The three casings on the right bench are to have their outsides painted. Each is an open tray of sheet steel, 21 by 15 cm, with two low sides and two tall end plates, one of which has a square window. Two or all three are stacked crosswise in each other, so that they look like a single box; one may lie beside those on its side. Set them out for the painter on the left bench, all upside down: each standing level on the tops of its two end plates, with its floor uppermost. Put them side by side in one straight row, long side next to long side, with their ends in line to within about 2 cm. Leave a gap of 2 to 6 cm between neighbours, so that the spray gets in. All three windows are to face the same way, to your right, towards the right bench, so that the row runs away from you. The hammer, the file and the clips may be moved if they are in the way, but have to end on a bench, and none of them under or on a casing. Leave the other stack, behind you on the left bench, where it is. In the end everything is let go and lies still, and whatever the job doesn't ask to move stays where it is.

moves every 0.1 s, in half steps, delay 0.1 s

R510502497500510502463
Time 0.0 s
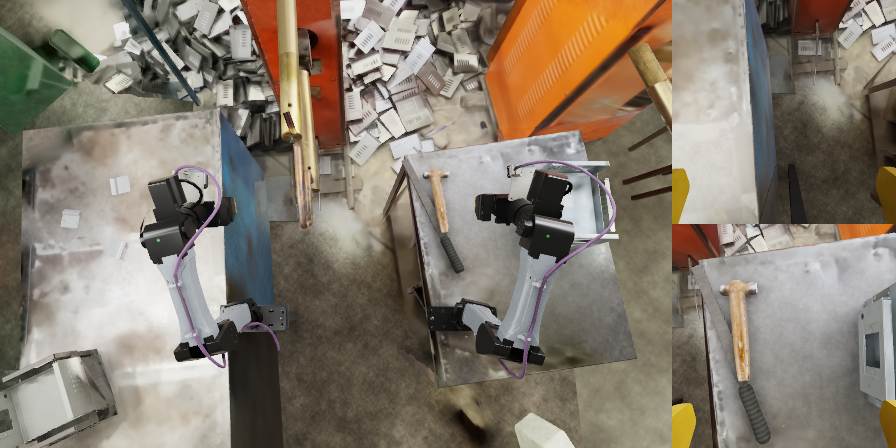C577 R592740320498587549600501502093 L414740317498588547600500504093

R518504495498520502463
R531510491498532504480
R541510487496542504500
R551512482496552504500
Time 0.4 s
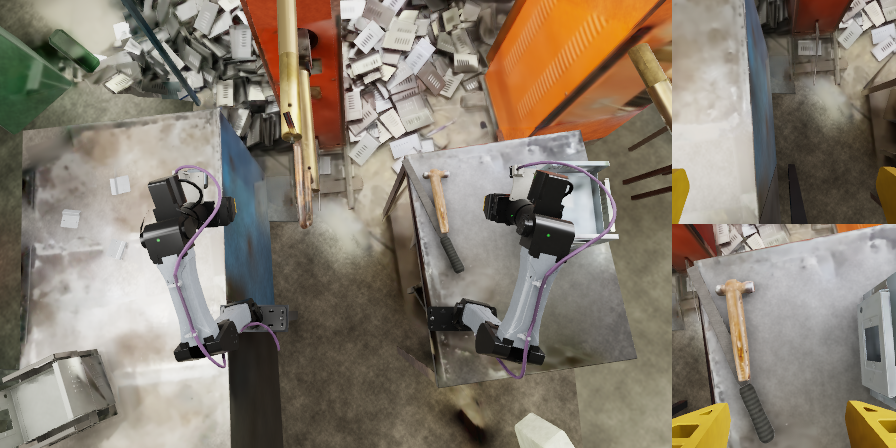C577 R593741319500588547600503495057 L414740317498588547600500504093

R555508480498556504500
R556512477498558504500
R558510475498560504500
R556506475500560502500
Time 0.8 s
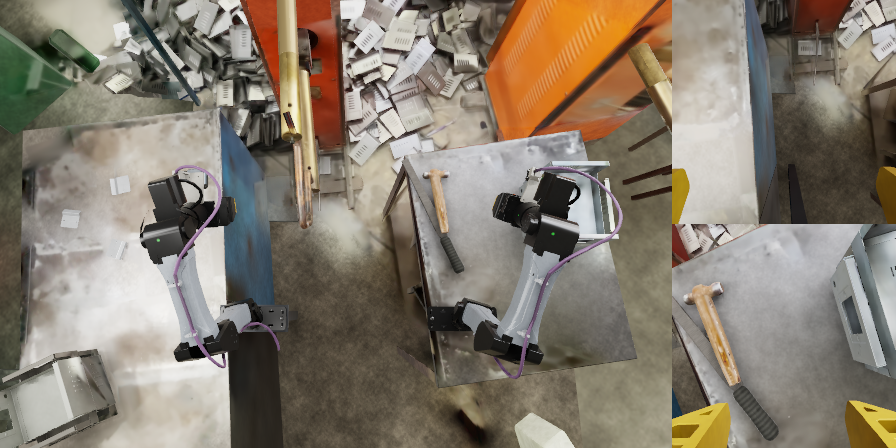C577 R600745317509590542595505471056 L414740317498588547600500504093

R556506475500560502500
R556508475498560502500
R556510473498560502500
R558512473496560502500
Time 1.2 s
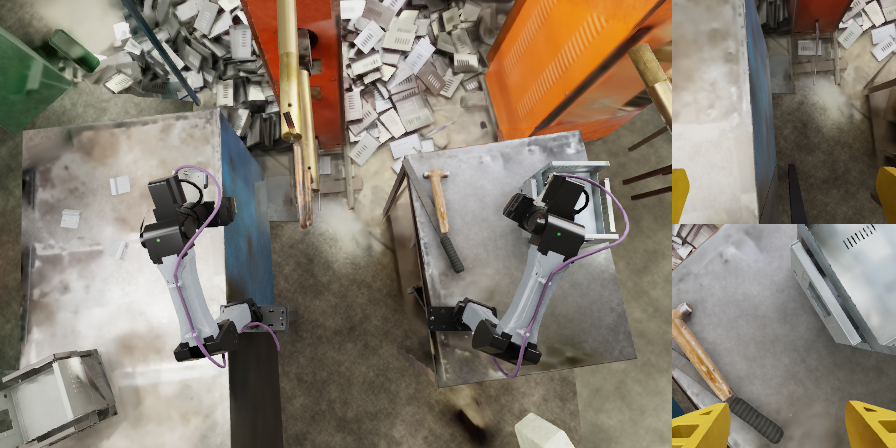C577 R608746314518591537584506446056 L414740317498588547600500504093

R556518473494560504500
R558522473492560505500
R556524473492560505500
R556524471492560505500
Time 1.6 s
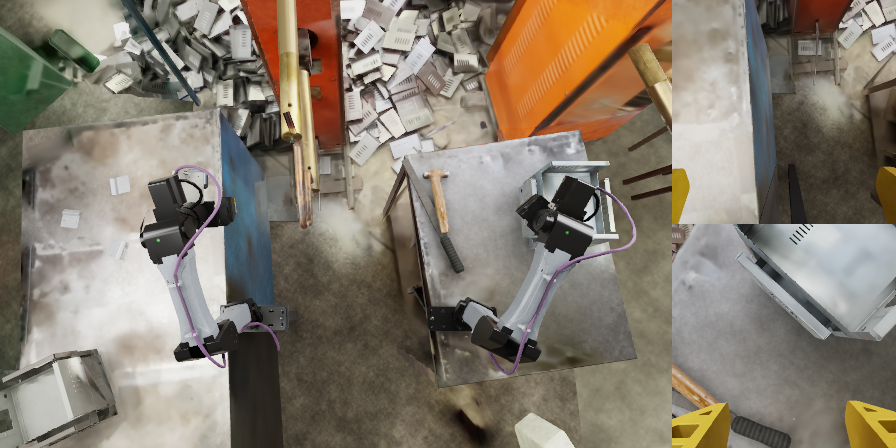C577 R616748311525592531566507425056 L414740317498588547600500504093

R554524470492558505500
R554524470490558505500
R552524470490556505500
R552526470490556505500
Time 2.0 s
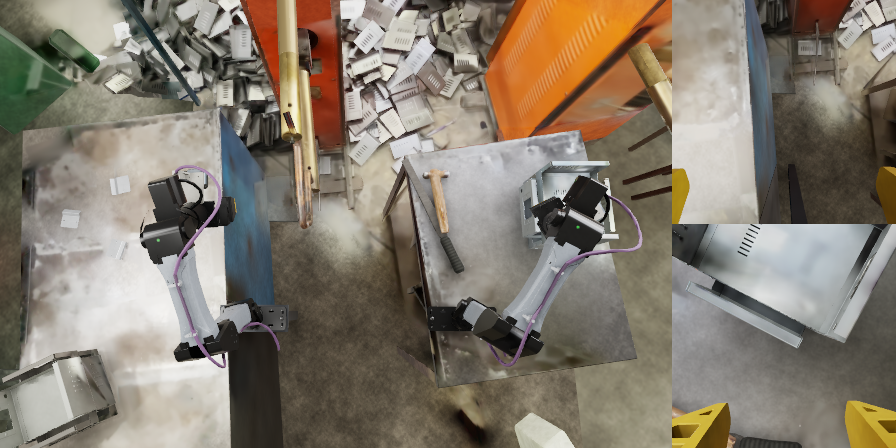C577 R624752308529593521544507410056 L414740317498588547600500504093

R548520470490552503500
R536512475492542503500
R530510477492536501500
R526504478494532500500
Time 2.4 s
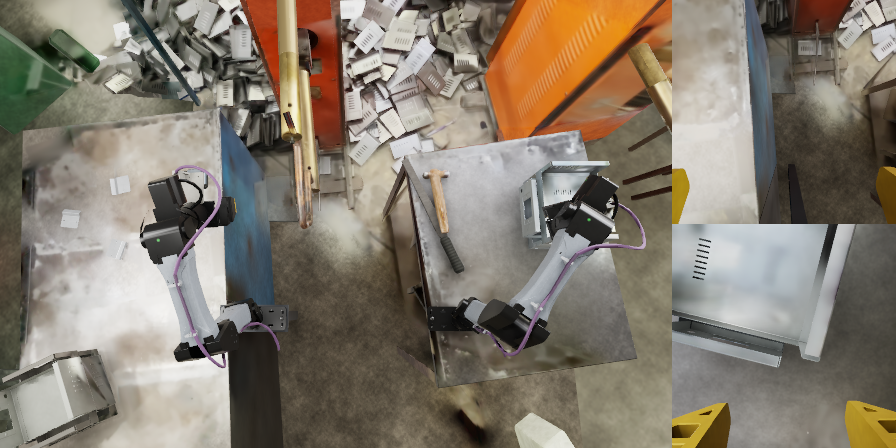C577 R630756306529595512523505403056 L414740317498588547600500504093

R526502480494530498500
R524502480494526498500
R519498482494520498500
R519498482494520498500
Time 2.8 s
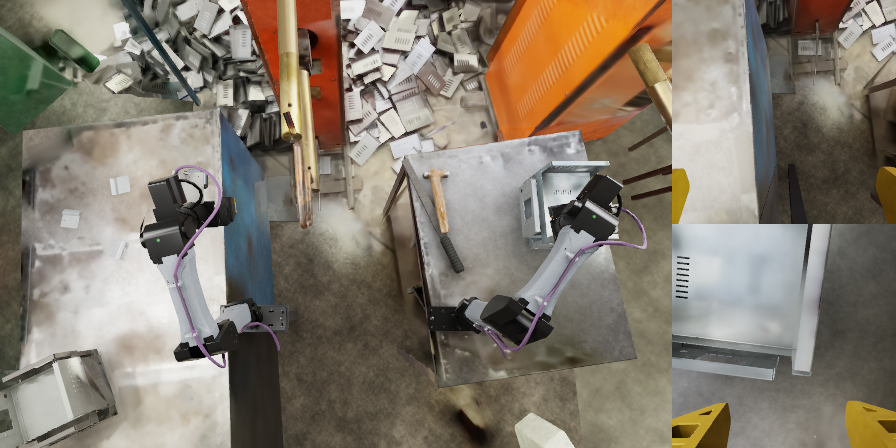C577 R633758306529595507512504401056 L414740317498588547600500504093

R519500482494520498500
R521502482494522500500
R519500484494520500500
R515496485494516498500
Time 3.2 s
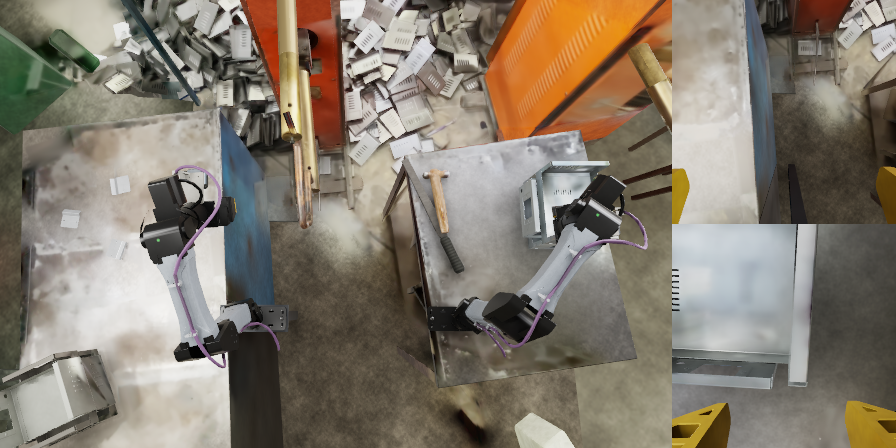C577 R635759305529596505505504400056 L414740317498588547600500504093

R509494487494510498500
R507492485494508496500
R507492485494508496500
R507492485494508496500
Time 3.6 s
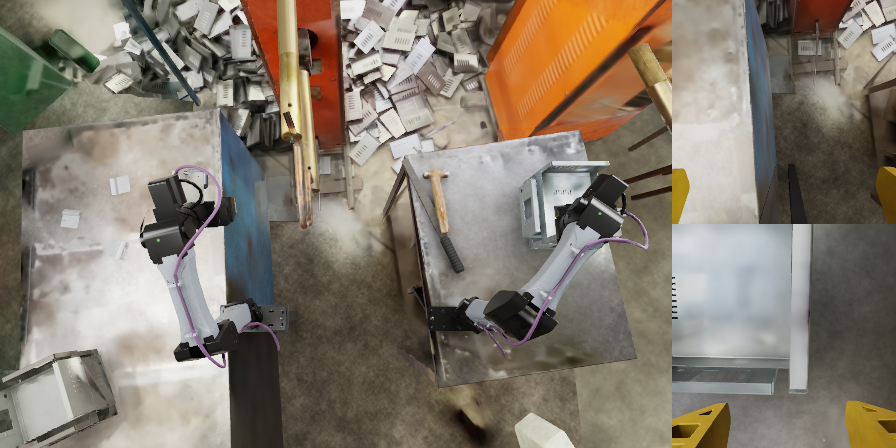C577 R636760305529596504502504400056 L414740317498588547600500504093

R505494486494506498500
R501498488494504500500
R499500490
R498502494
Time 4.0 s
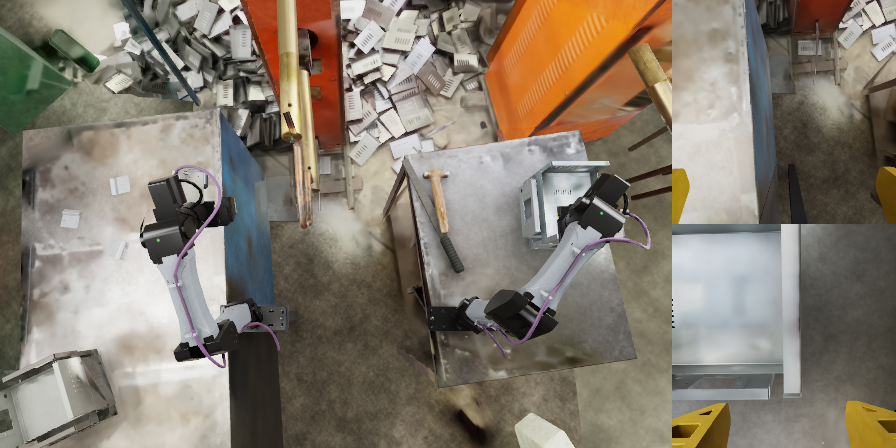C577 R637759304531595502500502400056 L414740317498588547600500504093

hold
hold
hold
hold
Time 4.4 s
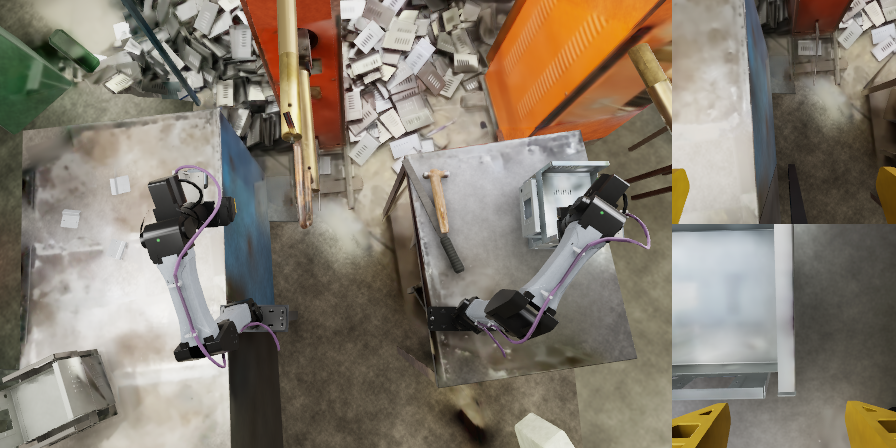C577 R637759303530595500499501400056 L414740317498588547600500504093

R506516505502498500500
R513530509504498498500
R517552509
R519562511506496498500
R519546514508494495500
R520534518509492493500
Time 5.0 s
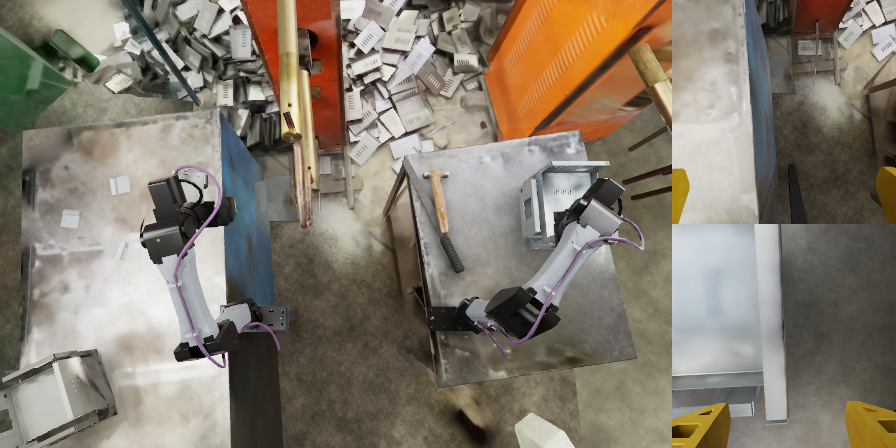C577 R638767302528596496497497400056 L414740317498588547600500504093

R518524519511492493500
R515526515510492495500
R511524511508492495500
R507514513508492495500
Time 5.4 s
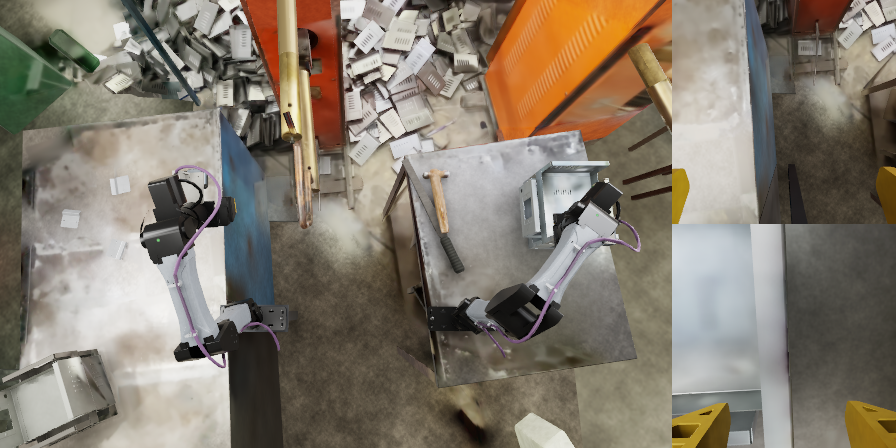C577 R640772302529596497497498400056 L414740317498588547600500504093

R505514512508492497500
R505512510508494497500
R503518508506494498500
R501518508504492500500
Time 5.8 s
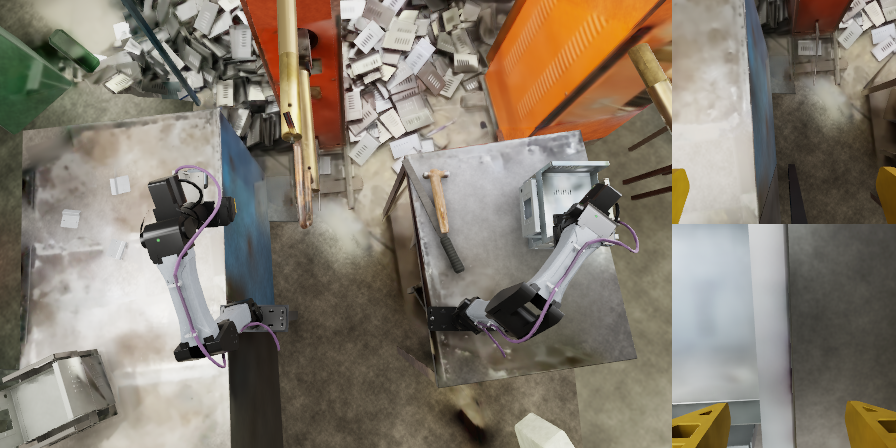C577 R641774302529596498497498400056 L414740317498588547600500504093

R501514508506492500500
R503510508506492498500
R501508508506494500500
R499504510506494500500
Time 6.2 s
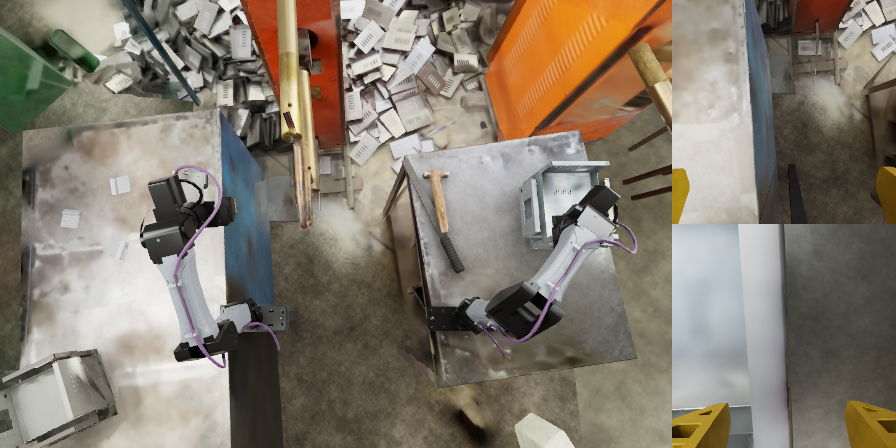C577 R641776302529596497497498400056 L414740317498588547600500504093

R499502510506494498500
R499502510506492498500
R499502510506494500500
R499500508506494500500
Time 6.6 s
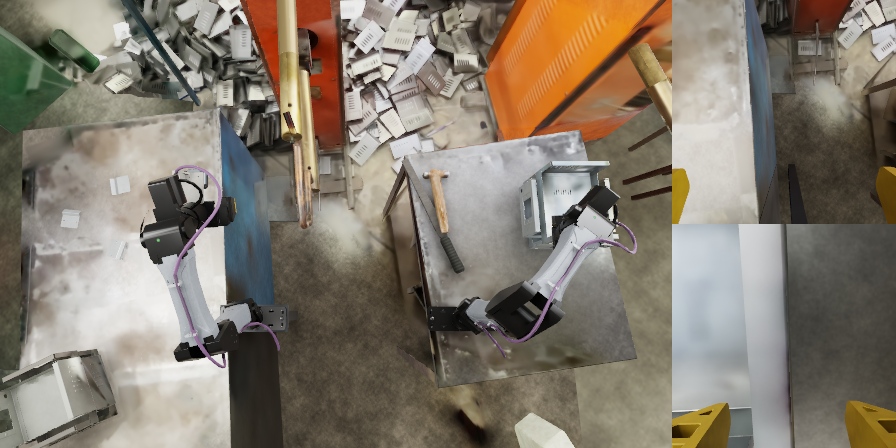C577 R641777302529596497498498400056 L414740317498588547600500504093

R497498508506494500500
R496496504
R496494502
R498494502
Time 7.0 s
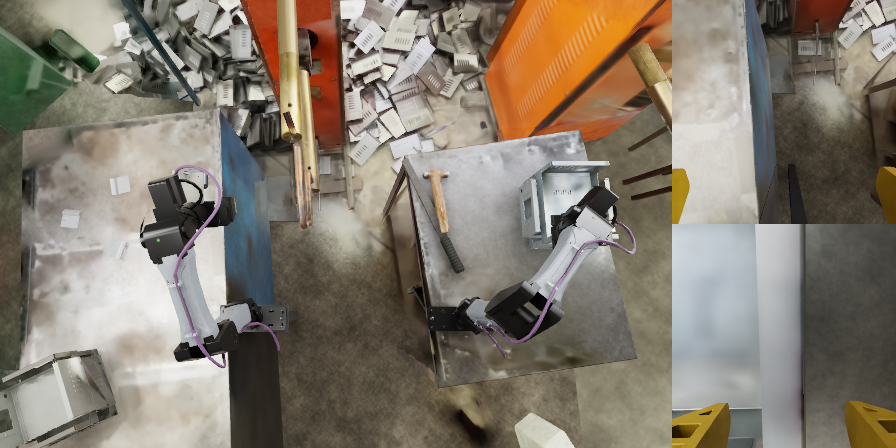C577 R641777303529596500500500400056 L414740317498588547600500504093

hold
hold
hold
R500500500498502500460
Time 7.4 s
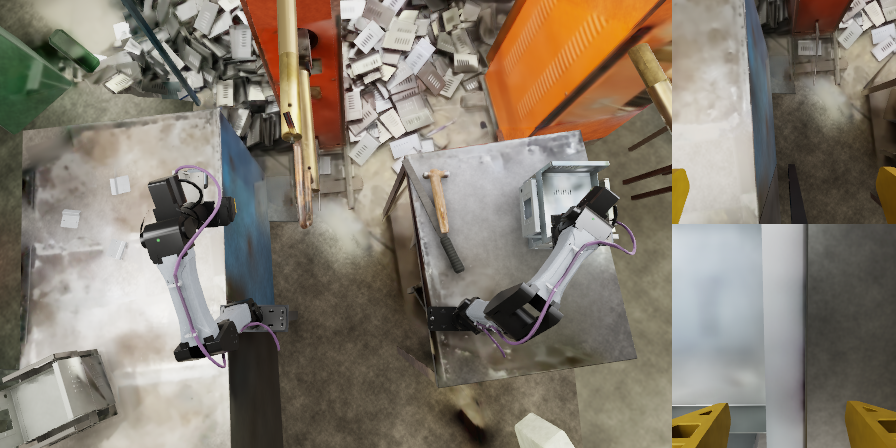C577 R641777303530596501501501400056 L414740317498588547600500504093

R500500500500502500460
R498488496498502500463 L506504502500506498500
R495478492496502502483 L510508501500514496500
R493456493496500502489 L516516501498522494500
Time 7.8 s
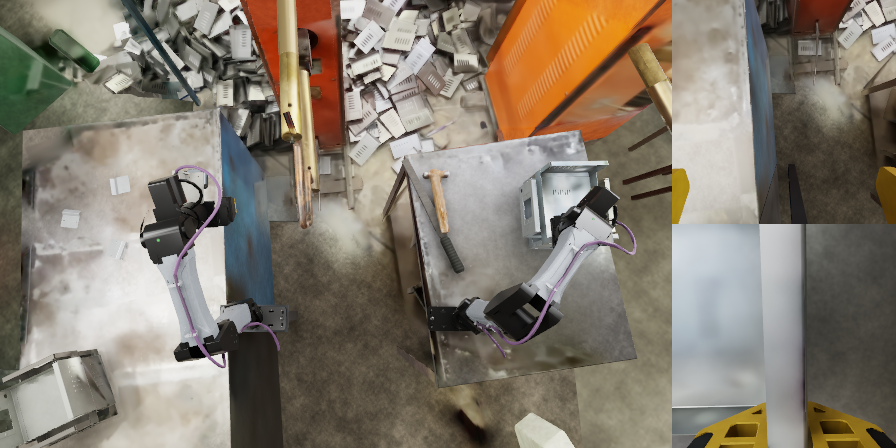C577 R641777303530596501501501400012 L414740317498588547600500504093

R494436495496502502489 L522524500495528492500
R490414501498498498489 L524530498495530490500
R491402515501496492490 L528534498495534488500
R497422518503498490490 L522526498497526488500
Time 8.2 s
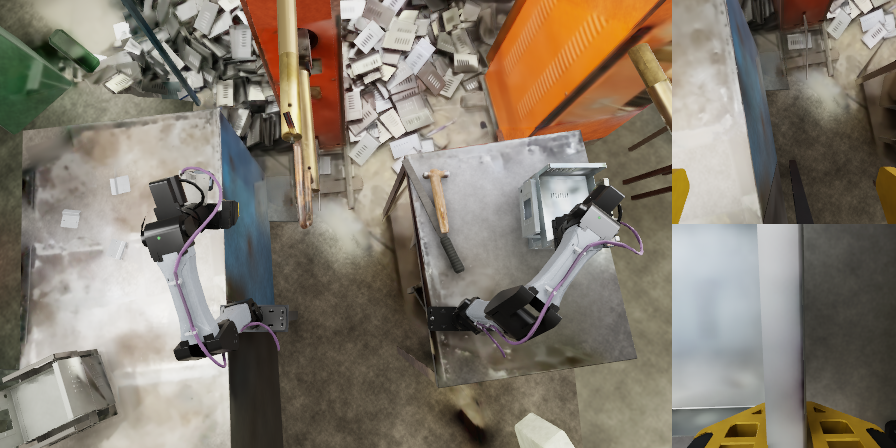C577 R638769300526596496501496400012 L416743317505589545600498493093

R480432530505490486490 L522520500497526488500
R467438537505484482490 L522520500497524488500
R465438537506484479490 L522522500497524488500
R457432540512482475490 L522526496495524488500
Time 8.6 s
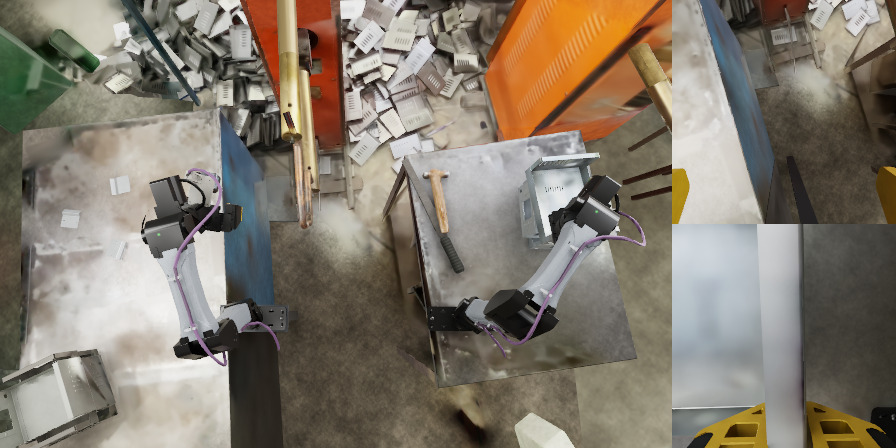C577 R633762303528596497510494401012 L418746317512590542598495483093

R453430538516480471490 L522526496495524488500
R448430532518480468490 L522526496495524488500
R440436529519478468490 L524528494495526486486
R438444523520480470490 L524528494495526486486
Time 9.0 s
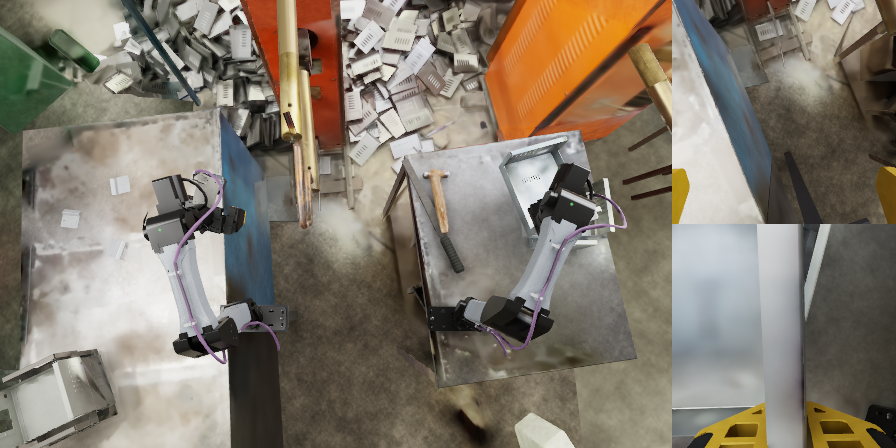C577 R622758308533594502528493404012 L420750316519590538596492473090

R447456516518484472490 L523524492495524486493
R445466515518482474490 L525526492495526486500
R443470513520480472490 L525528490495526486500
R455470514522484474490 L523526490495524486500
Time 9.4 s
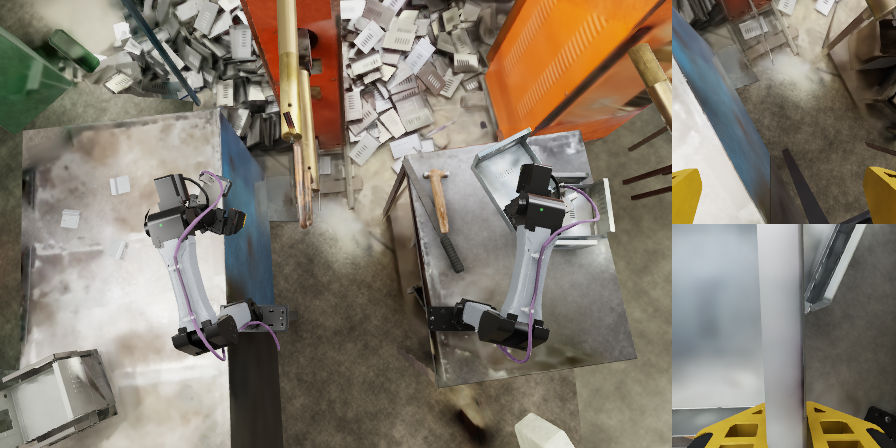C577 R609756310538592510545491411012 L422753316525591534592488463080

R451468516526482476490 L525528490493524485500
R451468516530482475490 L527528490493526485500
R463468519530488475490 L525524488493522485500
R456472522534482479490 L527526486493524485500
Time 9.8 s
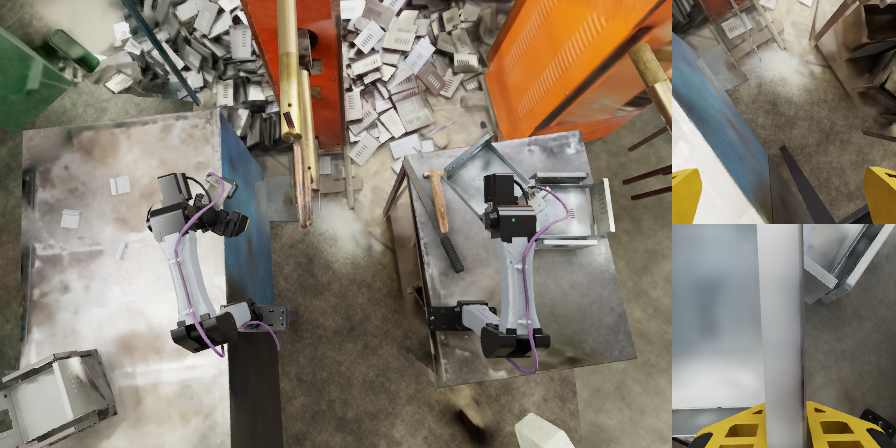C577 R597757308541589518561487422012 L424757316531590529588485454080

R452474524538480479490 L529526486493526483500
R464472525537488481490 L525524486493522483500
R454474528539482485490 L527526486493524483500
R448476532543482484490 L529528484491526483500
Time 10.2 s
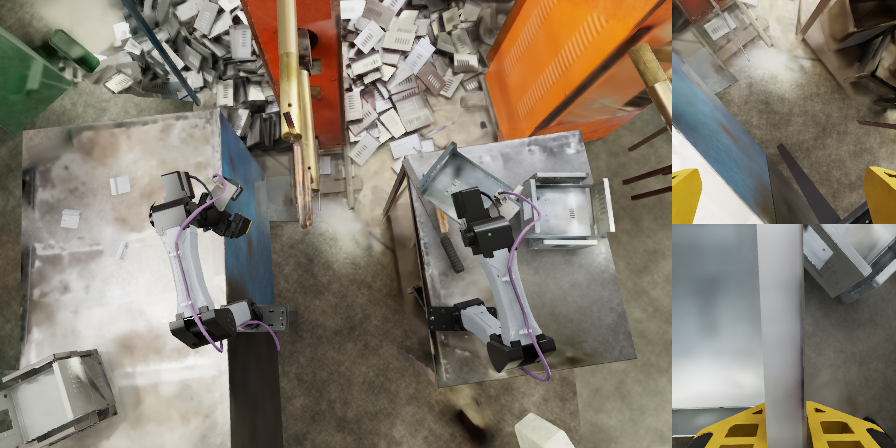C577 R587759307542587527574484435012 L425761316536590525582482446080

R462474531543488486490 L527522484493522483500
R452476530543484490490 L529524482491524483500
R446478530545482490490 L532526479490526481500
R458474531546488492490 L530520479491522483500
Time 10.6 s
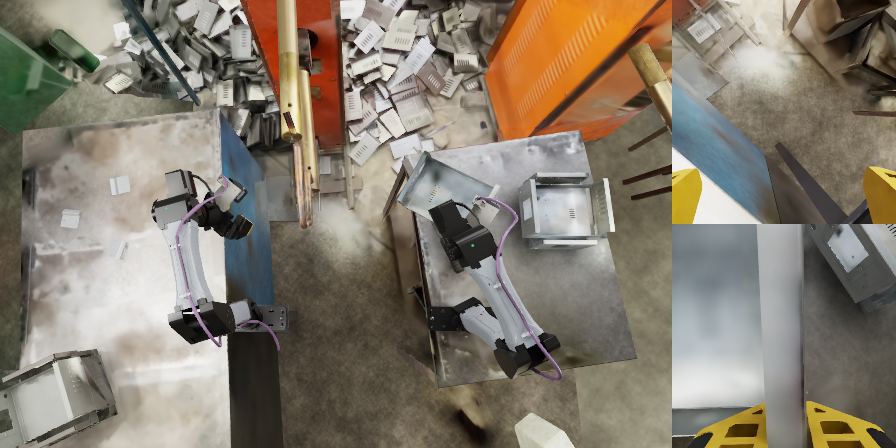C577 R578762305541583537583482448012 L427765316540589520576479439080

R446478530544484494490 L532524477488524481500
R440480531546482496490 L534524477488526481500
R450476530546486496490 L534520475488522481500
R440482527544484500490 L536522473486524481500
